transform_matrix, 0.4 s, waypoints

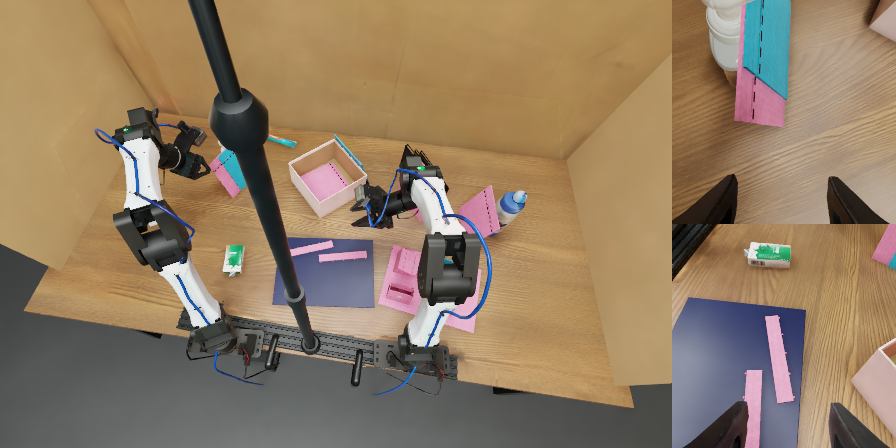R 323 -76 195, -9 82 -56, 99 14 4, 43. L 443 376 202, 41 -30 -86, -42 -90 12, 45. Camera -126 -47 1003, 46 2 -89, 8 -100 1
right matrix: -0.114 0.989 -0.093 0.323 0.555 0.141 0.820 -0.076 0.824 0.042 -0.565 0.195; gripper: 0.043
left matrix: 0.812 -0.417 0.408 0.443 -0.312 -0.902 -0.299 0.376 0.492 0.115 -0.863 0.202; gripper: 0.045

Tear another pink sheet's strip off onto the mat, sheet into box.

right matrix: -0.163 0.983 -0.080 0.333 0.451 0.146 0.880 -0.089 0.877 0.108 -0.468 0.231; gripper: 0.044
left matrix: 0.780 -0.423 0.462 0.445 -0.204 -0.869 -0.451 0.420 0.592 0.257 -0.764 0.201
